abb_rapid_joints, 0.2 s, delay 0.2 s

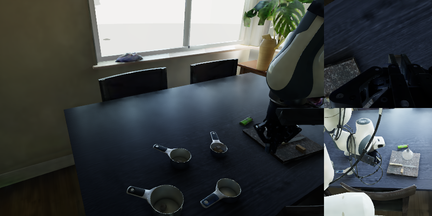R joints 15 26 -13 -141 22 166 9, 468 -18 90, 1 0 -100, 46 89 0, 12. Camera 186 513 483, 79 -42 -45, -47 -88 0
MoveAbsJ [14.9,25.6,-13.2,-140.9,22.2,165.5,8.5], vmax, fine, tool0;
g_MoveTo 11.7;

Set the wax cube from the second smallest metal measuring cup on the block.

MoveAbsJ [5.2,24.4,-12.9,-140.4,19.0,163.4,-6.4], vmax, fine, tool0;
g_MoveTo 0.3;
